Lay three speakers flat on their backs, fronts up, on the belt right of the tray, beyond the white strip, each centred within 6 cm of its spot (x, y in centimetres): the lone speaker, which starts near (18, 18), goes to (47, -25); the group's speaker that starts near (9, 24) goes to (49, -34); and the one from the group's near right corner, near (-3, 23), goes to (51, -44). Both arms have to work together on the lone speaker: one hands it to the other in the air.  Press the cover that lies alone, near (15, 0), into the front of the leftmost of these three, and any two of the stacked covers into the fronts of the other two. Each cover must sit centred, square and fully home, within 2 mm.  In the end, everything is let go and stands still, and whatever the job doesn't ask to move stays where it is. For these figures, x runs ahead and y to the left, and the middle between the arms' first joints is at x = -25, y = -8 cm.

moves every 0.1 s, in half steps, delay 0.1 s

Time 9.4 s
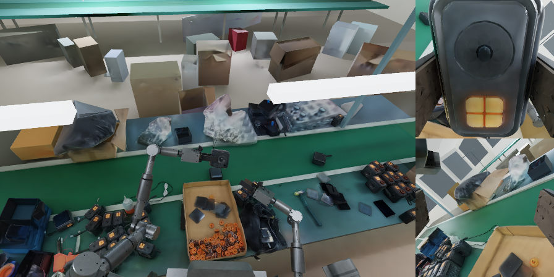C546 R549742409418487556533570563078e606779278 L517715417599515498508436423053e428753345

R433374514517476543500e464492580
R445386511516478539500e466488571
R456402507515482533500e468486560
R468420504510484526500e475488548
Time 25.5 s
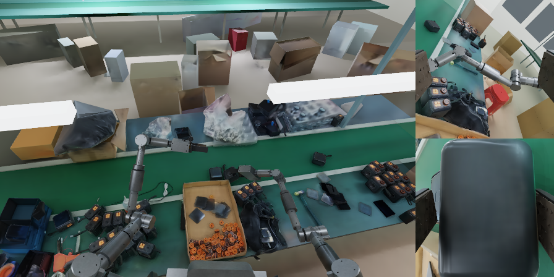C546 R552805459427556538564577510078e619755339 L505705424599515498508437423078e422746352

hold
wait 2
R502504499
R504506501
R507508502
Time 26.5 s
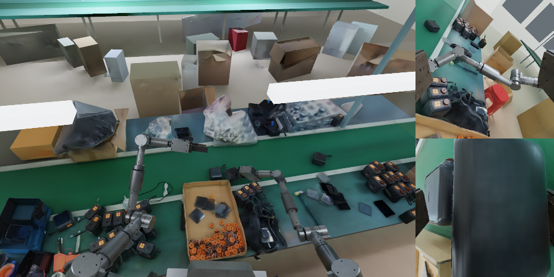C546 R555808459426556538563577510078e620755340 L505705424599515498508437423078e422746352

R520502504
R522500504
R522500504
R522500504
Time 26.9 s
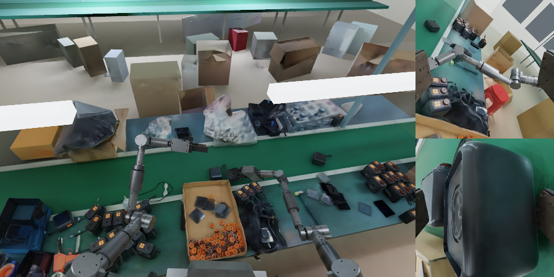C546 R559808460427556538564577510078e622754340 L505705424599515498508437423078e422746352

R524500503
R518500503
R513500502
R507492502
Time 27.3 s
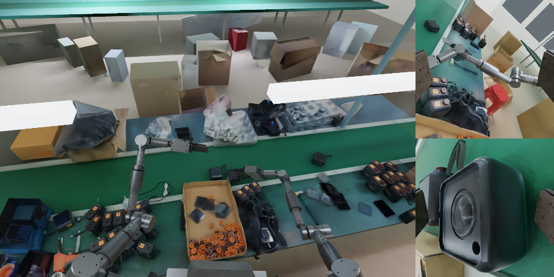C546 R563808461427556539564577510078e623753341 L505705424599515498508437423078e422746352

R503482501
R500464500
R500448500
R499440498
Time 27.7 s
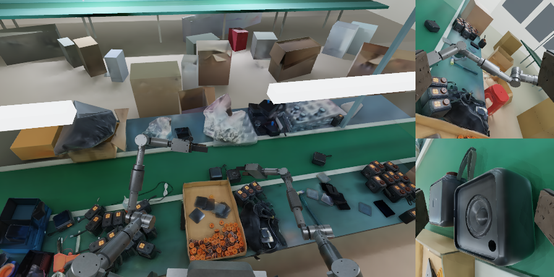C546 R563800461426555539562577510078e625753340 L505705424599515498508437423078e422746352

R499436496503500501500
R494430487506500506500
R489430478509498510500
R492450480509498508500
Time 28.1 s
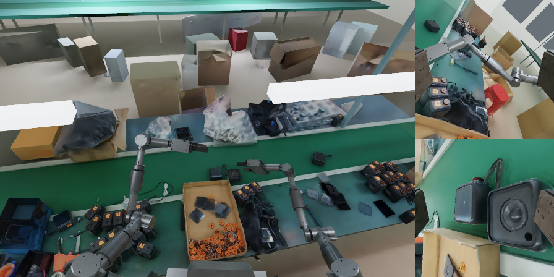C546 R562786459424551540560579514078e627755338 L505705424599515498508437423078e422746352

R493466483507500508500
R495486491
R499498496
hold
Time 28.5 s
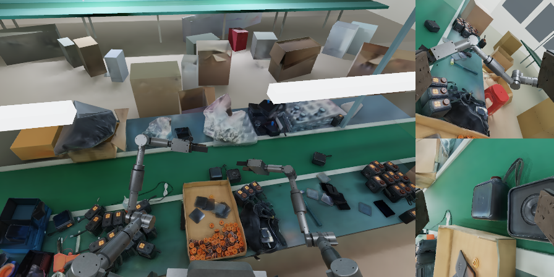C546 R561782456422547541557580516078e628758335 L505705424599515498508437423078e422746352

hold
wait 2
L499506496504502505500e494498502
L492526481515506514500e482498503
L482556464530514528500e465500502
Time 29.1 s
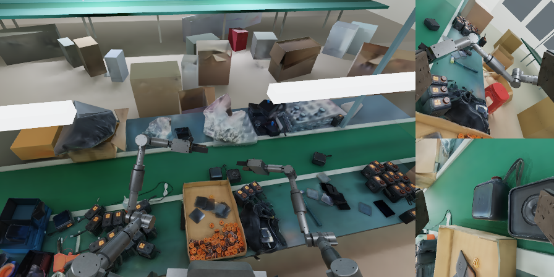C546 R560781456422547541557580516078e628758335 L505707422598519497509441420078e420746353

L469586447538522543500e446498502
L454612435544530553500e433498500
L434642422549540564500e424498497
L411658415547548569500e418496492
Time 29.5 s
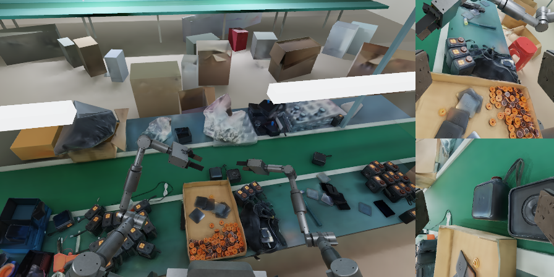C546 R560781456422547541557580516078e628758335 L496730408581557489504475403078e408745353

L385668408537558572500e414494487
L358672400528566577500e413492483
L338658397517570574500e416490480
L328634399505570570500e420488479
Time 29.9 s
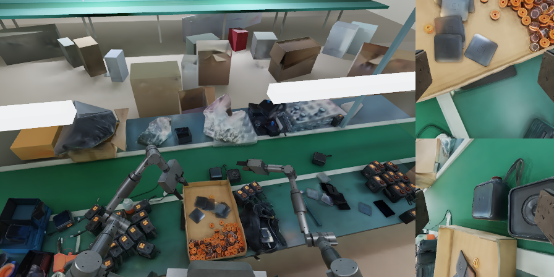C546 R560781456422547541557580516078e628758335 L467765387530593479464491407078e391743350

L327608403497564564500e428488476
L340582411488558556500e438488477
L364556427485548547500e452488481
L397534446485536534500e464492486
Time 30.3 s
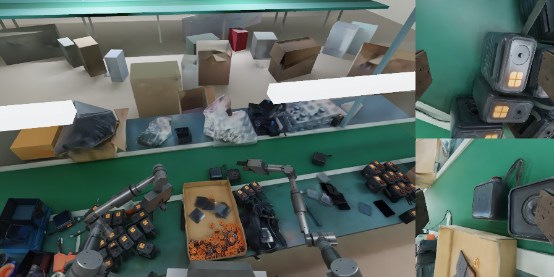C546 R560781456422547541557580516078e628758335 L434783369479593471437465431078e379741346

L439518467489520520500e478496490
L477506486496506508500e491498497
L495500497
hold
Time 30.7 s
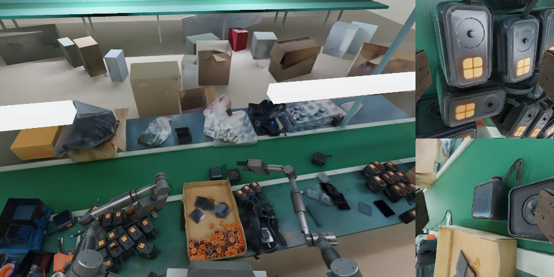C546 R560781456422547541557580516078e628758335 L427785365468590470435456438078e375740345

hold
hold
L500506500500500500489
L499512498500500500489
L497516499500500500495
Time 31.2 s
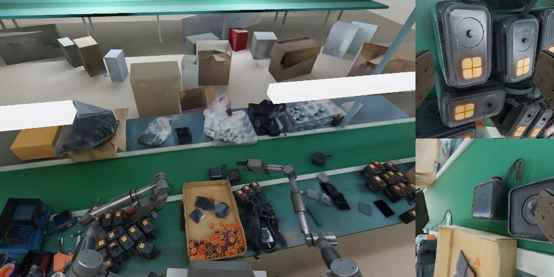C546 R560781456422547541557580516078e628758335 L427786364468590470435456438069e375740345

L497516499
L497516499
L497510499
L499508498
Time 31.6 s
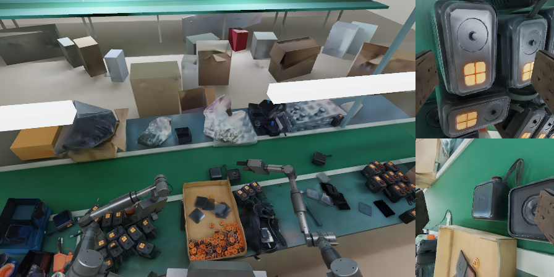C546 R560781456422547541557580516078e628758335 L426789364468590470434456439068e374741344

L500510500
L500512500
L497512499
L497508499
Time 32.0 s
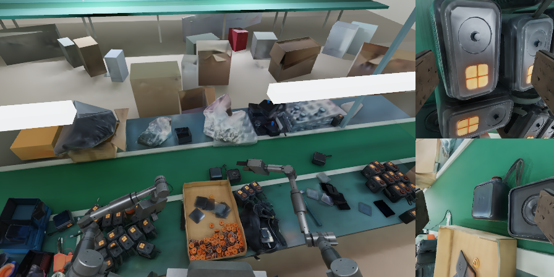C546 R560781456422547541557580516078e628758335 L426791364468590470434456439068e374742343

L500508500
L500508500
L500506500
L500506500
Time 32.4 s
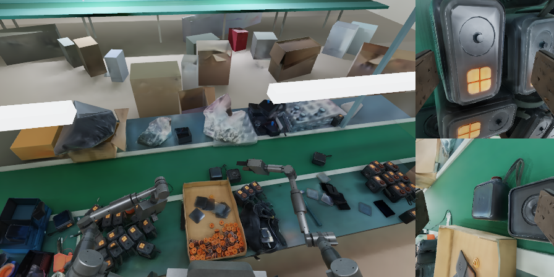C546 R560781456422547541557580516078e628758335 L426793364468590470435456438068e373742342

L500506500
L500506500
L500506500
L500504500
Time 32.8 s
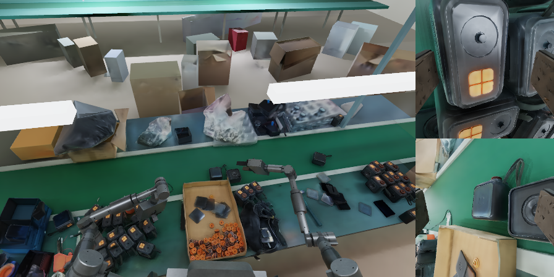C546 R560781456422547541557580516078e628758335 L426794364468590470435456438068e373742342

L500504500
L500504500
L500506500
L500506500
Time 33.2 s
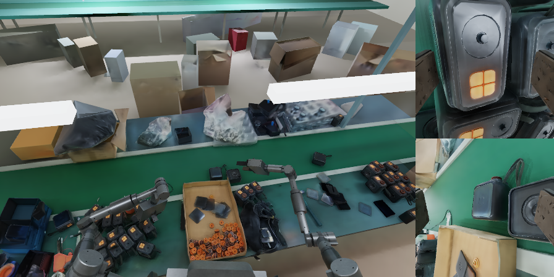C546 R560781456422547541557580516078e628758335 L426795364468590470435456438068e373742342

L500504500
L500504500
L500506500
hold
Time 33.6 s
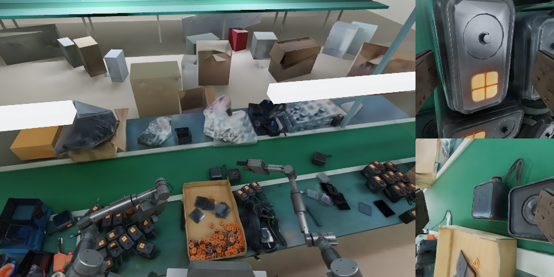C546 R560781456422547541557580516078e628758335 L425796364468590470435456438068e373742342

hold
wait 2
L502504499
L503508501
L503514501
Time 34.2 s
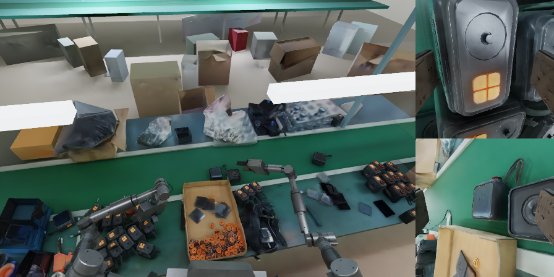C546 R560781456422547541557580516078e628758335 L426797364468590470435456438068e373743342

L502520499
L502516499
L502510499
L500506500500502500470
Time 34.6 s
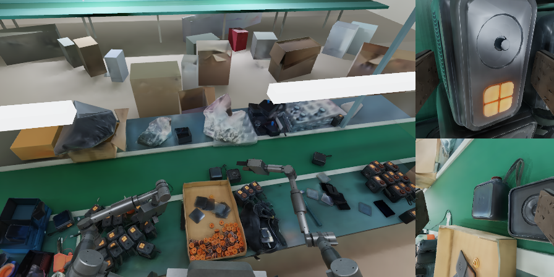C546 R560781456422547541557580516078e628758335 L426800364468590470435456438068e374743341

L500502500500502500470
L500500500500500500479
L500500500500500500479
L500500500502500499479
L503492501
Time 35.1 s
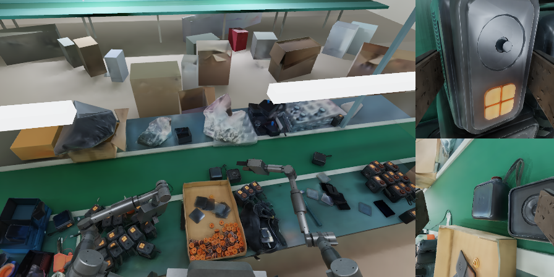C546 R560781456422547541557580516078e628758335 L426800364468590470434456439060e374743341

L504484501
L512468505497498499490
L519456509495496497490
L533446517493490490490
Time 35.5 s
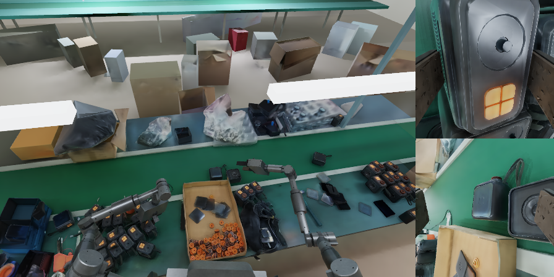C546 R560781456422547541557580516078e628758335 L428795365469590468435456439060e376742343

L543442522488486487490
L551442530485480484490
L559444534481478479490
L561446535480478477490
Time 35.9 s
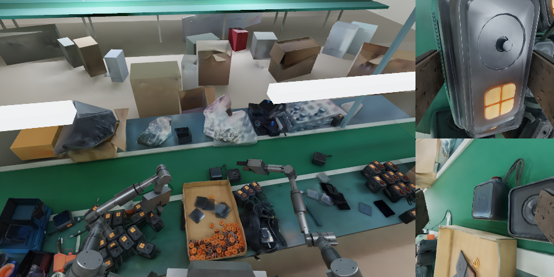C546 R560781456422547541557580516078e628758335 L438783370486588455438456435060e382740349

L563446533481478479490
L561448533481478479490
L561446535479476479490
L561446535479476479490
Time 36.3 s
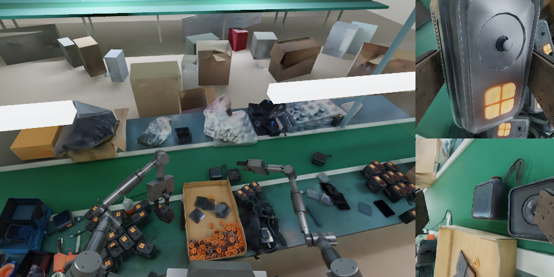C546 R560781456422547541557580516078e628758335 L451773377508580441443455431060e390736355

L563444535480478477490
L561446533481478479490
L559448534481476479490
L559448536481476479490
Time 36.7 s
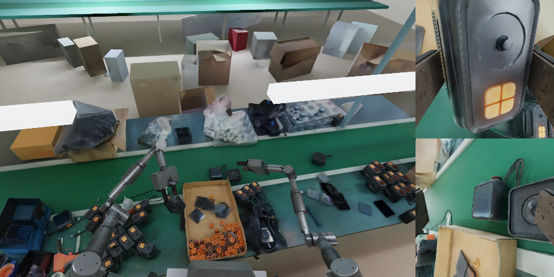C546 R560781456422547541557580516078e628758335 L464762385531568433448453428060e397732359

L561444535479478479490
L561444535479478479490
L559446534481478479490
L561444535480478477490
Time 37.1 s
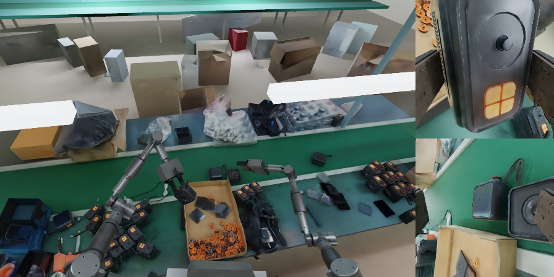C546 R560781456422547541557580516078e628758335 L477750392552551432453450427060e403728362

L559446534481478479490
L559444536481476479490
L559446536480476477490
L559446534480478477490
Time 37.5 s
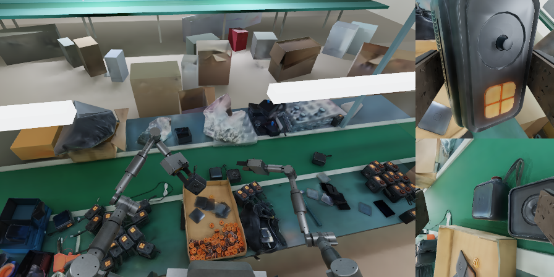C546 R560781456422547541557580516078e628758335 L489739400571531437458446427060e407727364

L557446535479478479490
L557446535479478479490
L559446536481478479490
L559446536481476479490
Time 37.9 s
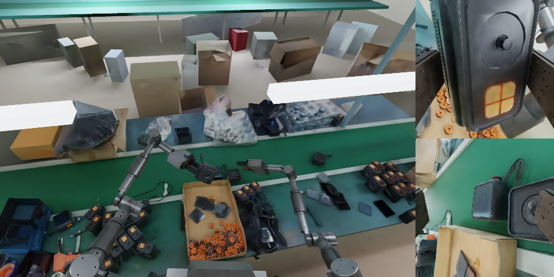C546 R560781456422547541557580516078e628758335 L502728408584510447462441429060e410730363

L557446535478476477490
L549452531481480481490
L542462527485484484490
L531472518490488488490
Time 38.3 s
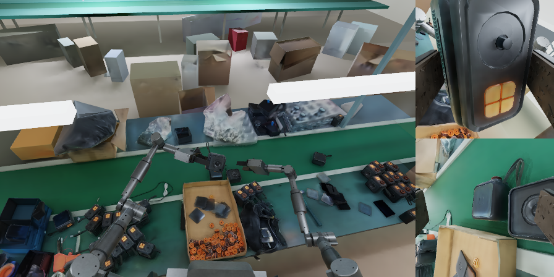C546 R560781456422547541557580516078e628758335 L513718415592491461464437431060e413734360

L520482511493492492490
L508490504496496495490
L502496499
hold
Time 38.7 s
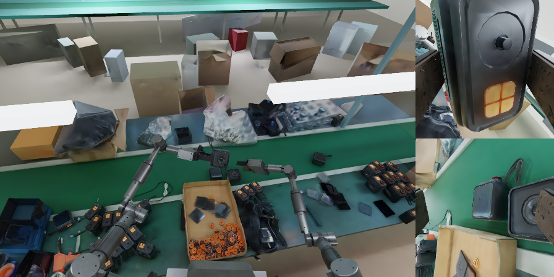C546 R560781456422547541557580516078e628758335 L516716416593486465465436432060e414736359

hold
hold
hold
R487496493503498501500e497504497
R458484473509490510500e486516483
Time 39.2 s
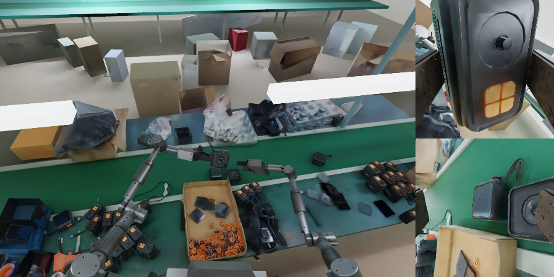C546 R560781456422546541557581516078e626759333 L516716416593486465465436432060e414737359

R423466447517482522500e473530467
R399446425525480532500e461542449
R392422408531480540500e452550433
R401400397538482547500e445550423
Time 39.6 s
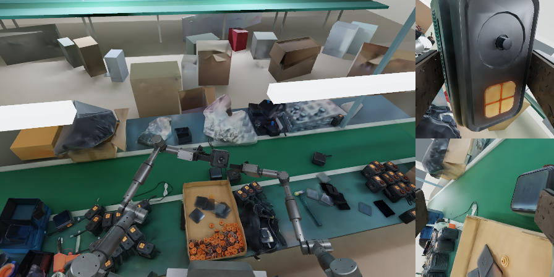C546 R540769441409521535535585540078e620766324 L516716416593486465465436432060e414737359

R423382394539488553500e440546416
R452374400538496553500e439540410
R483378411535504552500e440532414
R507384422532510549500e443524417
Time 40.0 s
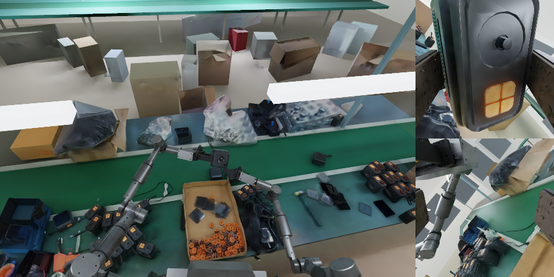C546 R528742420408474531501575566078e608774308 L516716416593486465465436432060e414737359

R521404441525514540500e451514431
R525430459518512530500e463508449
R519458475510508520500e477504467
R508486491502504508500e491502486
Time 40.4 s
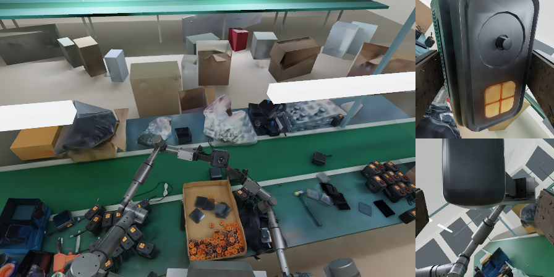C546 R533726411420450533491564576078e600777297 L516716416593486465465436432060e414737359

hold
hold
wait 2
R492490507500500500495
R483482512500500500495
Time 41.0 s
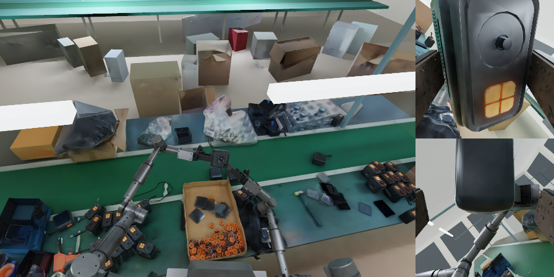C546 R533725412421449534491564576076e599776297 L516716416593486465465436432060e414737359

R473468521500500500492
R463460528500500500493
R469466522
R476474516
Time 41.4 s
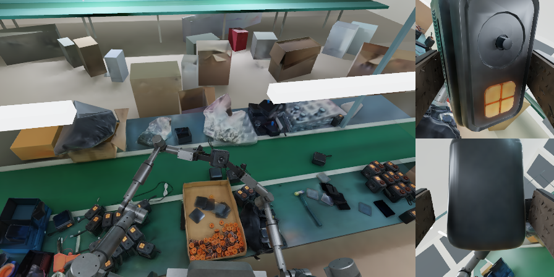C546 R528717417421448534491564577069e597775301 L516716416593486465465436432060e414737359

R488486508500500500472
R496494501502500499472
R499500498500498500488
R500500500500498500488
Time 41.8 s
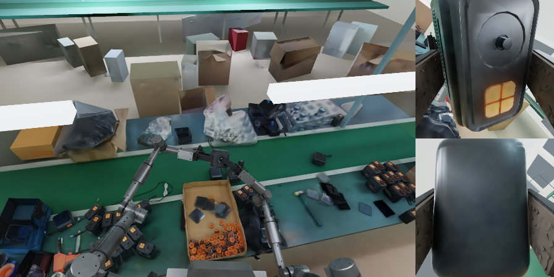C546 R526716418421449534492564577053e596774303 L516716416593486465464436432059e414737359

R500500500500500500488
hold
hold
hold
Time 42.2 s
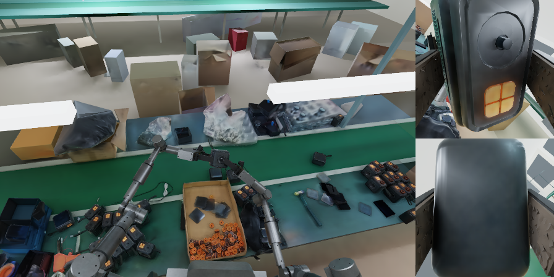C546 R526717418421449534492564577053e596774303 L516716416593486465464436432059e414737359

hold
L500500500500502500519
L500500500500500500519
L500498500500500500510
hold
